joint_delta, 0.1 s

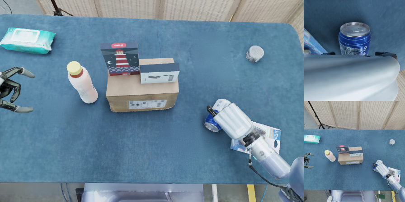R joints 41 -104 -45 -46 -59 99 -23, 397 -262 50, 41 2 -91, 53 81 26, 86, tips -14 83 124, -24 157 131, -26 82 77, -42 82 68, -57 81 56. L joints -7 -68 -30 -86 97 46 -36, 400 340 186, 18 -82 -54, 98 9 19, 87, tips 9 77 129, 23 153 139, 34 77 102, 40 80 69, 56 80 59. Camera 148 7 758, 38 -3 -92, 2 -100 4

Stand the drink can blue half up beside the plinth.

R481474501567503473525502i500500500 L500500500500500500500506t500500500i500500500
